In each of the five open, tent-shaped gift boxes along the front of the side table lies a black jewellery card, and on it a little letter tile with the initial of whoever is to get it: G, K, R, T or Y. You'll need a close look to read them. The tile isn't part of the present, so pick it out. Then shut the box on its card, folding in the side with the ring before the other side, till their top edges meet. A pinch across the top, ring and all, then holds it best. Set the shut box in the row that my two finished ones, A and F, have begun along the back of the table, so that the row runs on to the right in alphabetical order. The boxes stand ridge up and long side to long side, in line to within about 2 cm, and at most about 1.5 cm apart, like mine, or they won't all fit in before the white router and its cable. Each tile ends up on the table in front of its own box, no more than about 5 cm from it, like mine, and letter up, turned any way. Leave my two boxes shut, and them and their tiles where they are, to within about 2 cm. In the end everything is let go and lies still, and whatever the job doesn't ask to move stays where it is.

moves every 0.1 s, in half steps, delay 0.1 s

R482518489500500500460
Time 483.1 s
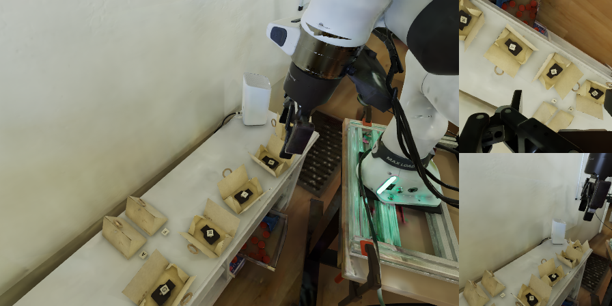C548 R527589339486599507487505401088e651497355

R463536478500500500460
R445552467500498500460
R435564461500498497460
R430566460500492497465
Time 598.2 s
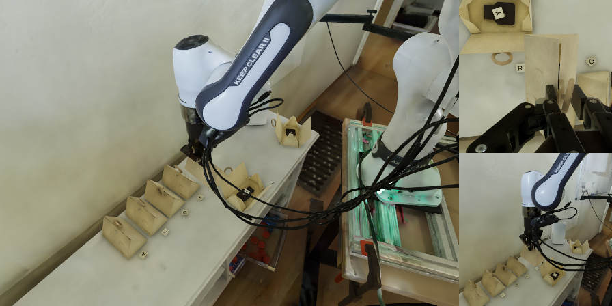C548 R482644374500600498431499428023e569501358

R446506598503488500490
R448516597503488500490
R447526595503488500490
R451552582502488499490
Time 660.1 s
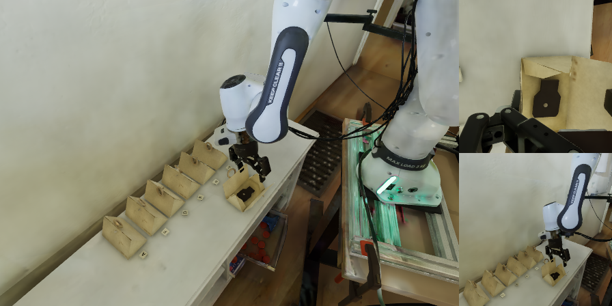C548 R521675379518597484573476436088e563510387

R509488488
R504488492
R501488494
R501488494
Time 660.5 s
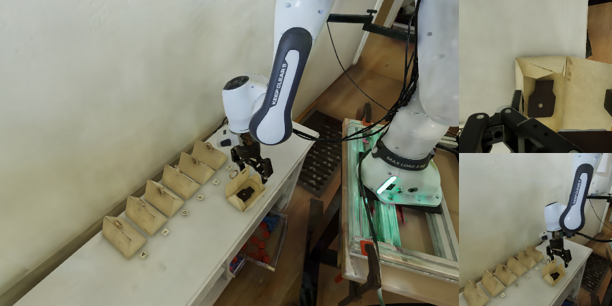C548 R522675378518597485572476435088e563509386

R501488494
R501490494
R502492496
R502496499
hold
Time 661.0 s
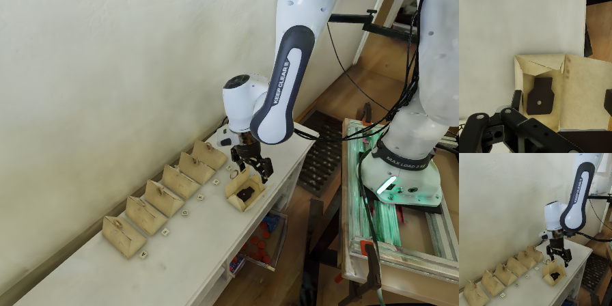C548 R522673377517597485573477435088e564508385

hold
hold
hold
R510504490501500502500
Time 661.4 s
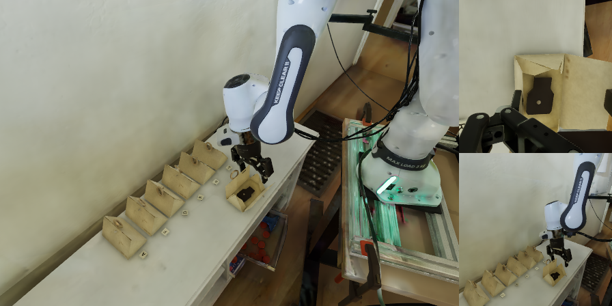C548 R522673377517597485572477435088e564508385

R520506483502502503500
R526510475
R527512472505500506500
R525514471506500508500
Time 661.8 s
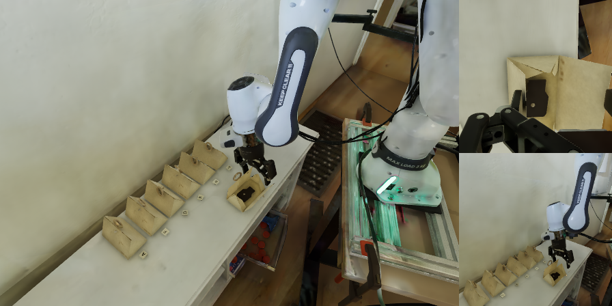C548 R525674375517597485572477434088e564508385

R524514472510500510500
R522514479515498514500
R518514487518498517500
R511512492519496518500
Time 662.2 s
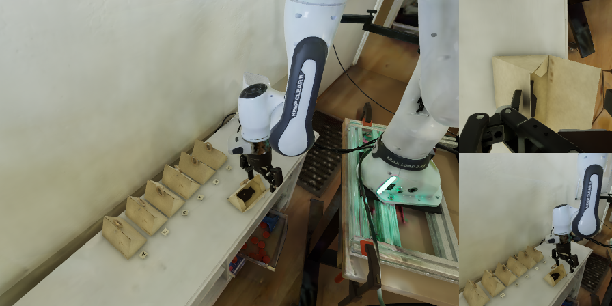C548 R529676371512599488572483433088e563508381

R508512497519496518500
R498512504518496517500
R492516509515496514500
R483514518511498512500
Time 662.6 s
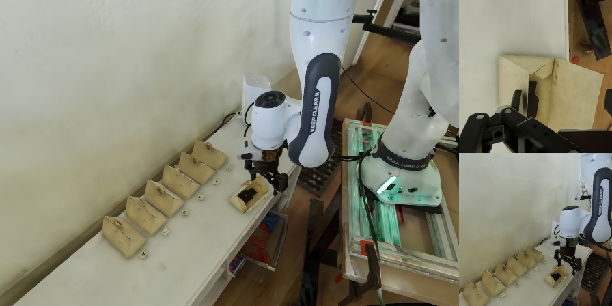C548 R530677370504600496573495432088e560508372

R477514522509498508500
R469506531506498505500
R462498536501498502500
R456494538
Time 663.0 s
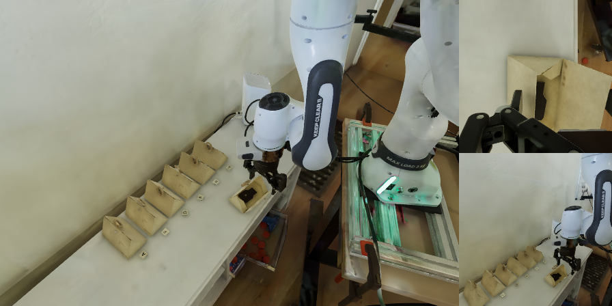C548 R528677372500600500573500431088e559509369

R457492540
R459492539502494499500
R461494535502492499500
R464496512502492499500
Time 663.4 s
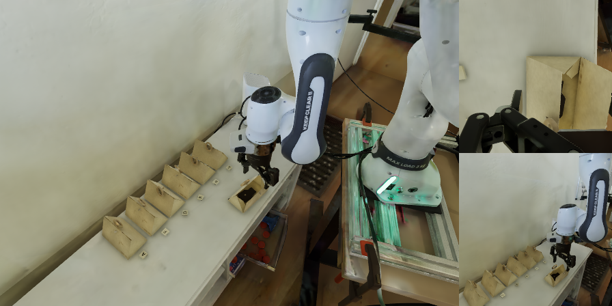C548 R523676377499600500571500430088e560509372

R469498496500492497500
R474500485500492497500
R481500484500492497500
R482500486502494499500
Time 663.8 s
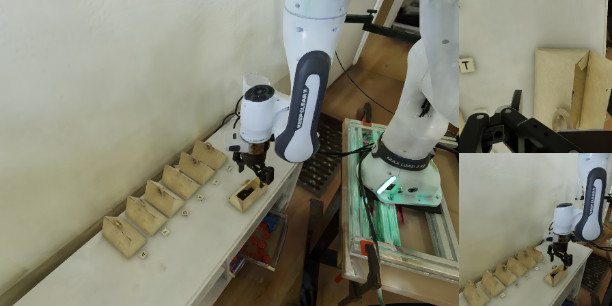C548 R519675377500600500572500431088e560509372

R482500486
R482500483
R481500482
R481500482
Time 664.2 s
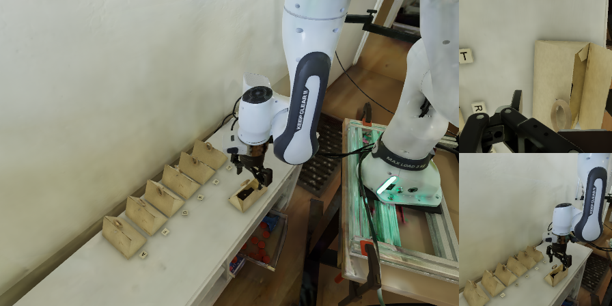C548 R518675375499600500573500432088e560509371

R483502488
R487502492
R489502496
R492502499
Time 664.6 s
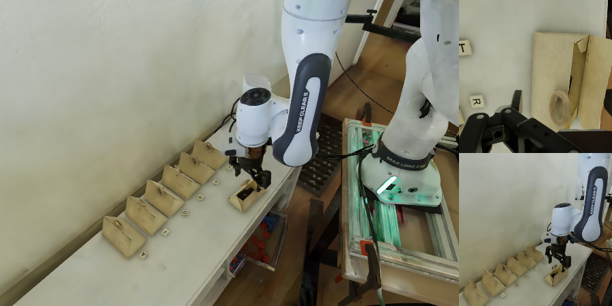C548 R516675373499600500573500432088e560509370

R492502499
R492502499
R492502499
R496504501
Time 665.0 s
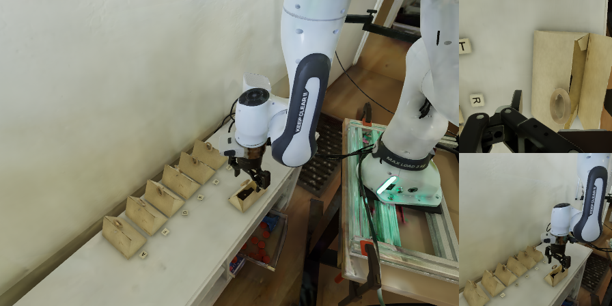C548 R516675372500600500573500432088e560509369

R498504504
R500504507
R501504504
R501504504
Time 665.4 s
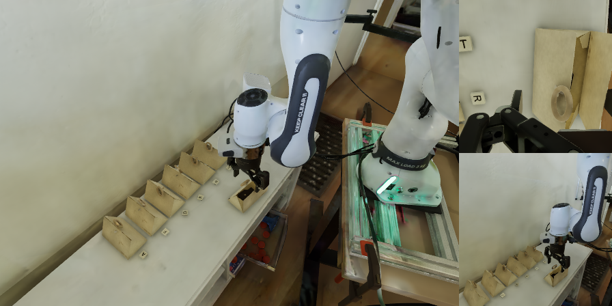C548 R515674372500600500573500432088e560509369

R500504500
R500504500
hold
hold
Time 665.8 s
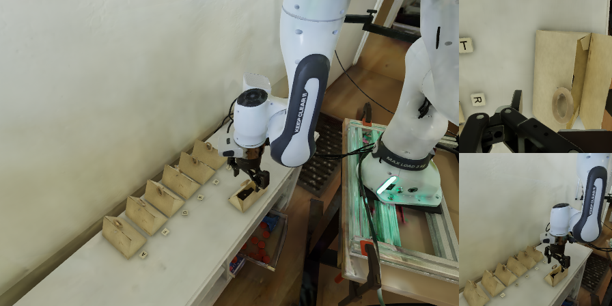C548 R515675373500600500574500432088e559509369

hold
hold
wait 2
R500498500498506501460
R500496500498512501460
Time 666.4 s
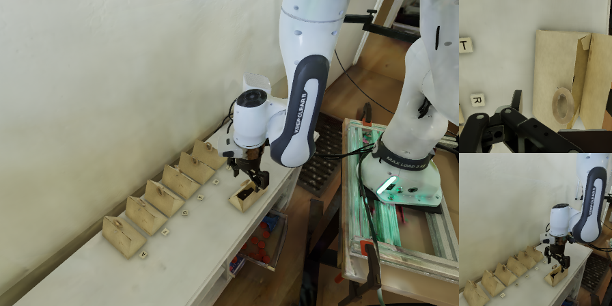C548 R515675373500600500574500432087e559509369

R500496500498510501460
R500496500498508501460
R500496500498504501460
R500496500498504501460
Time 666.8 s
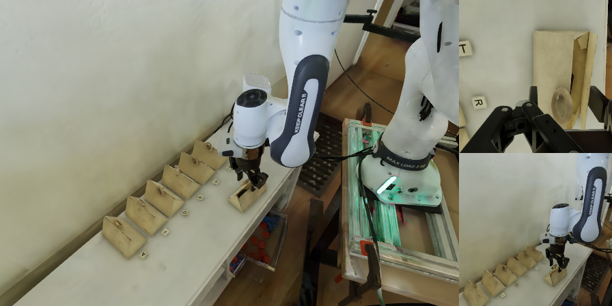C548 R515675373500600500571500430053e559509369

R500496500498502501460
R500496500498502501461
R500496500498502501470
R500496500498502501475
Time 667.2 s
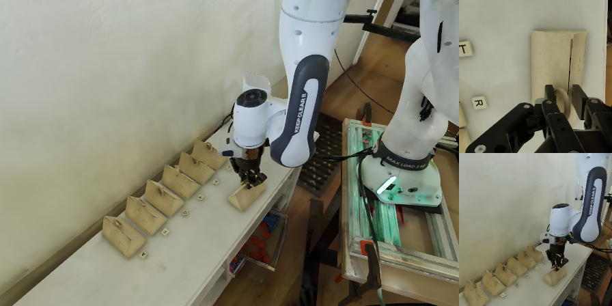C548 R515675373500600500571500429025e559509369

R500496497498500501475
R500496497500500500475
R500496497
R500496497
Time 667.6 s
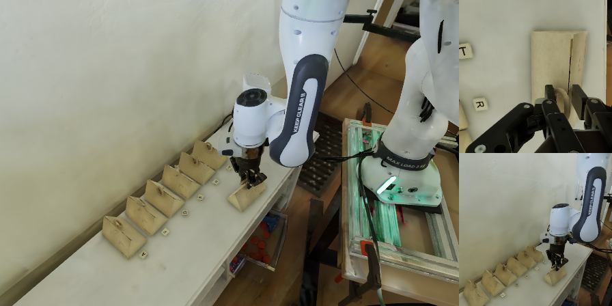C548 R515675373500600500570500428025e559509369

R500496497
R502496499
R502496499
hold
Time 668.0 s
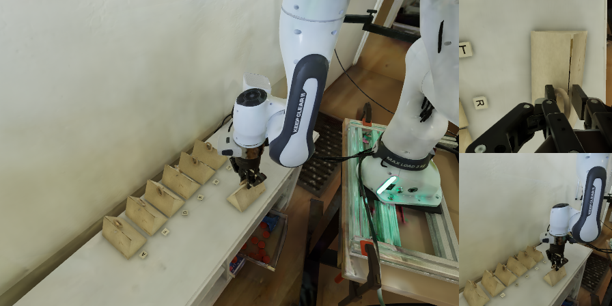C548 R515675373500600500570500429025e559509369

hold
R504498499
R504500502
R502500503
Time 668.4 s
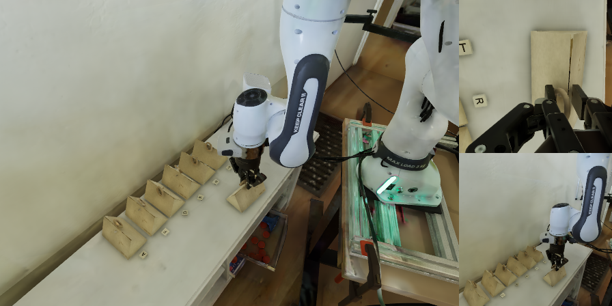C548 R515675372500600500570500429025e559509369

R504500505
R501500504
hold
hold
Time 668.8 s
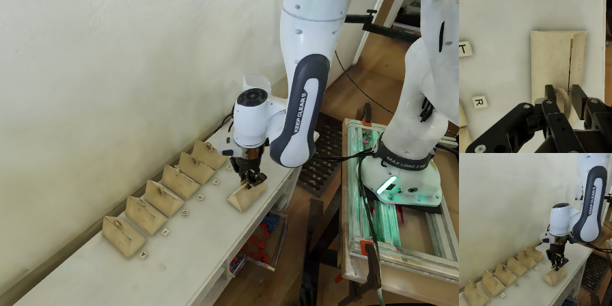C548 R515675372500600500570500429025e560508369

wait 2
R500454500
R500408500
R498376507498514501490
R497358512500528503490
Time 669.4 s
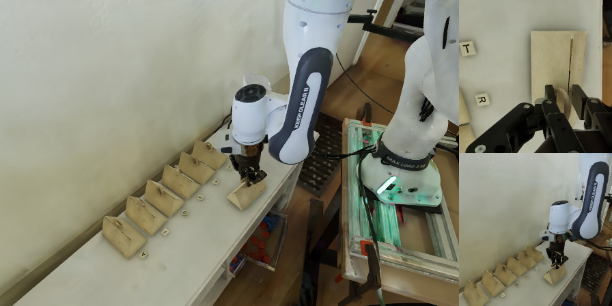C548 R515670373501600500570499428025e564505368

R496374531500540503490
R495398549500548503490
R487434570498550501490
R483462583500552500490
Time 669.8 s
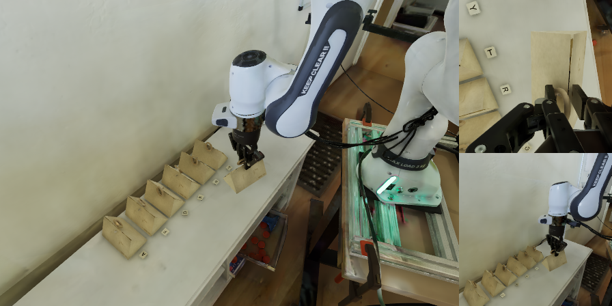C548 R513652377500600500557500418025e580495368

R474482592500552500490
R466492598502554499490
R460498600500554500490
R458502600502552499490
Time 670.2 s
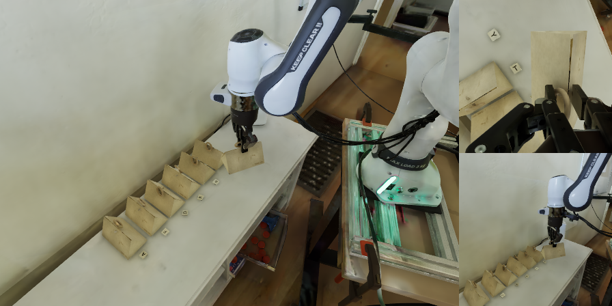C548 R511646390500600499535500406025e584494371

R456506601502552499490
R454510602500552497490
R453510603500552497490
R454512605500552497490
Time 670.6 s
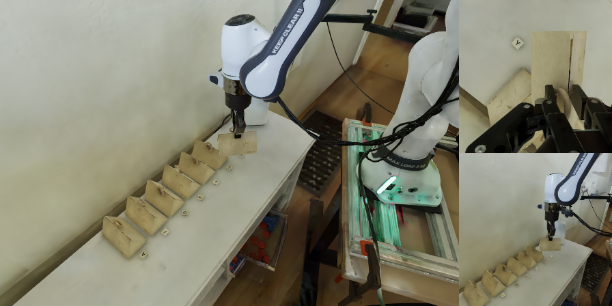C548 R507644403499600499511499401025e582495374

R454512608502552499490
R455514607503552498490
R455522607502554496490
R457528605502554496490
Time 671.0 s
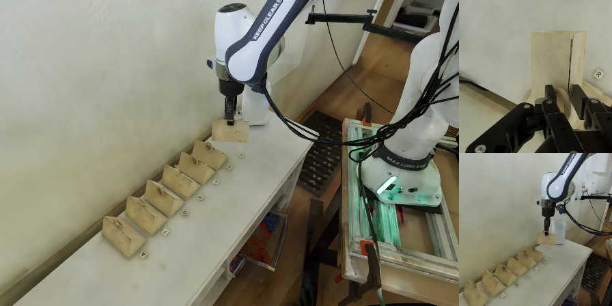C548 R502643417499600499486499401025e578497377

R458554594500552497490
R462576586500552497490
R473602563500552497490
R478618547502552496490
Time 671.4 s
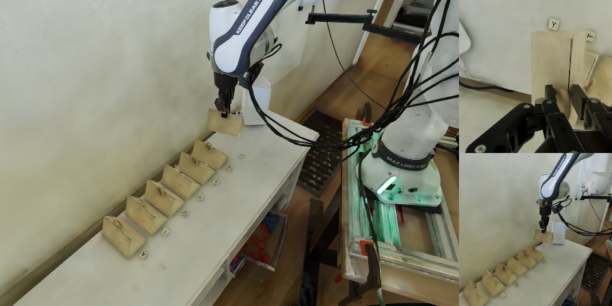C548 R498646428499600499462498408025e571502381

R480622533503544498490
R481614524504534499490
R482598519504526499490
R482572516503518500490
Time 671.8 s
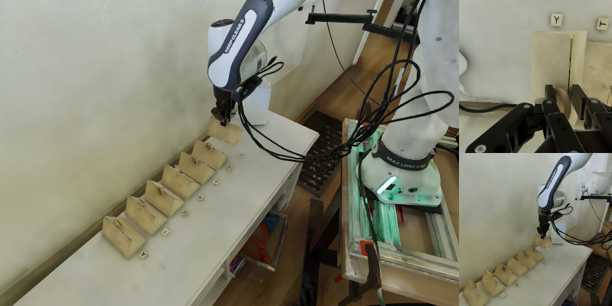C548 R498659430501600499445499417025e562509383

R482560516504512502490
R483552518502510503490
R485552516502508503490
R488550517501506502490
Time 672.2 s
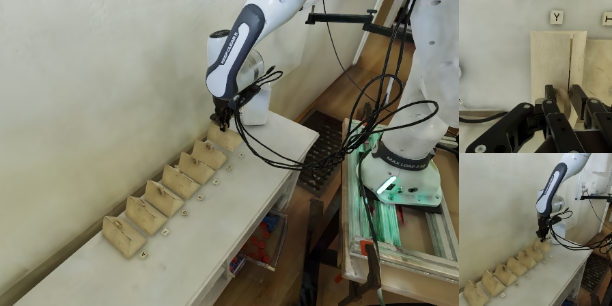C548 R497665431501600499441500419025e558514384

R489550516501506502490
R488548514
R488548514502504503490
R488548514
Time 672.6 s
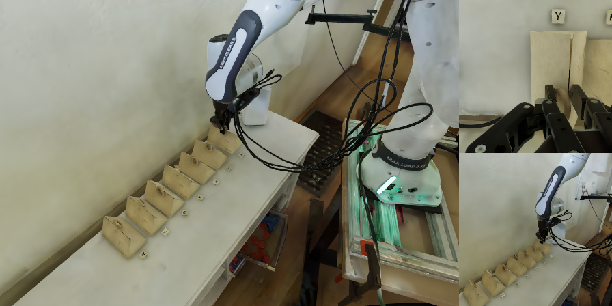C548 R497668431502600499441500420025e556516385

R490542513
R490536513
R490530513
R490526513
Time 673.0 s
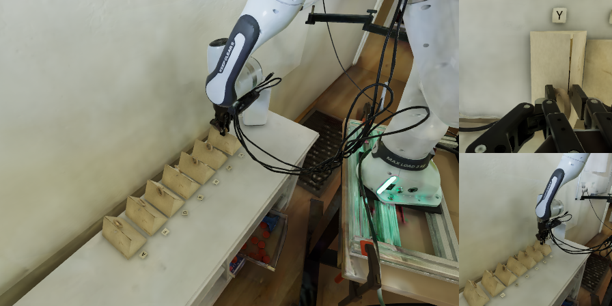C548 R497671431502600499441500420025e555517386

R490526513
R493524510
R496520508
R496512505
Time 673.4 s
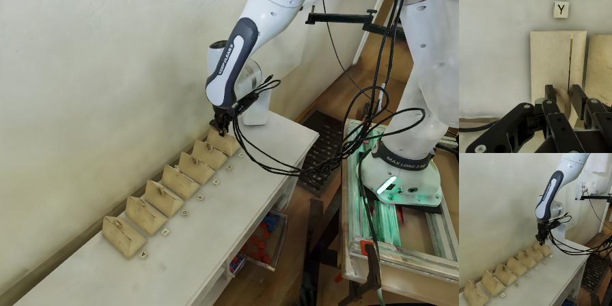C548 R496673432500600500440500420025e554519387

R497502500
R499496498
R500494497
R502496499
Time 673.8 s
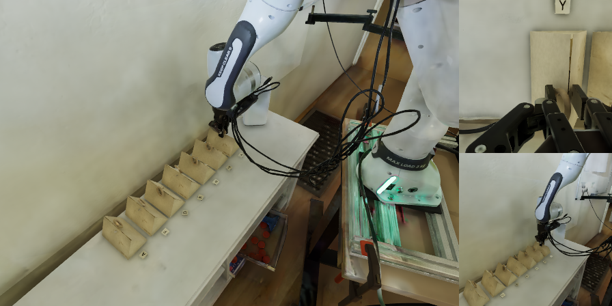C548 R496675433500600500439500421025e553521388

R503496498
R503496498
R503496498
R503496498
R503496498
R503496498
R503494498500500500529
R503494498500500500529
R503466498500500500529
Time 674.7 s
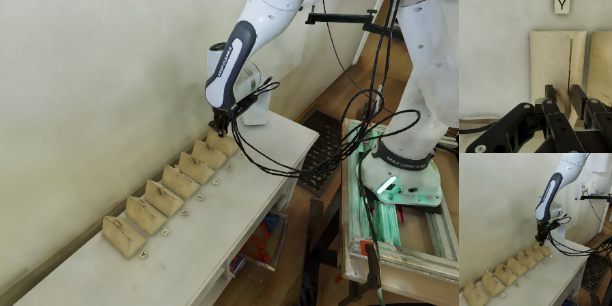C548 R495675433500600500439500421028e553520388

R503436498500500500522
R501414482499500498513
R500402467
R499408448
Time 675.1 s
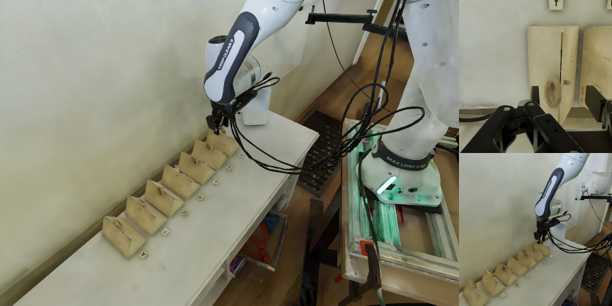C548 R494667432499600500439499421054e556516386

R496418438
R497430432
R498438434
R497440437
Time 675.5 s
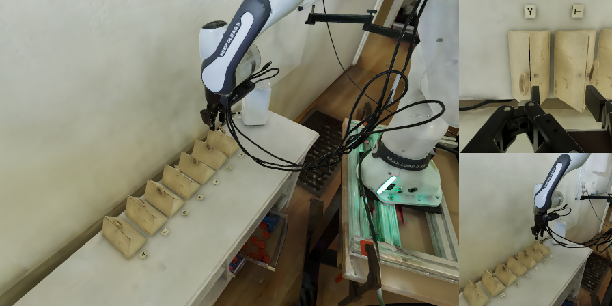C548 R490655423498600499439498421054e562508380

R496440438
R494440439
R493438440
R493438440
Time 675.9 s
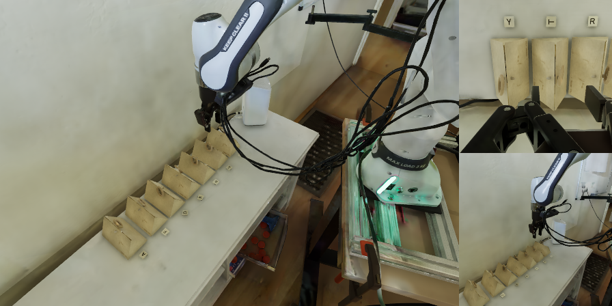C548 R487647413499600499439499421054e567504375

R493438440
R491440442
R491440442
R491440442
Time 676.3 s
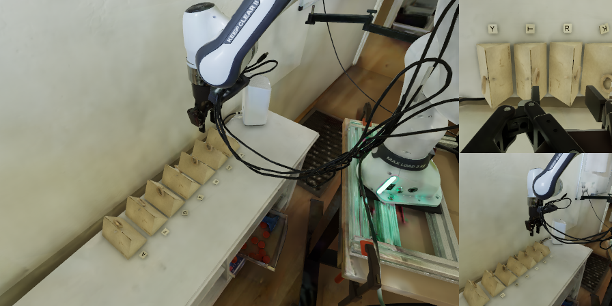C548 R484638403499600499439498421054e572500372

R489440443
R495458461
R498474481
R503490498
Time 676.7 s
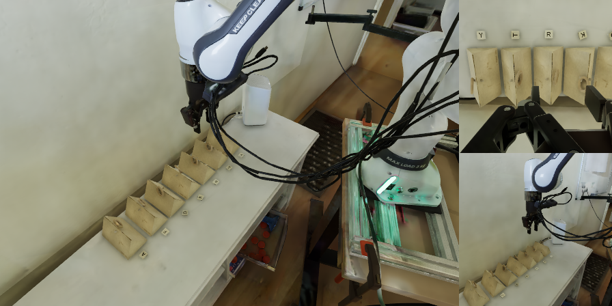C548 R482630394498600499439498421054e576497369

R505498506
R505502506
R505502506
R502500506
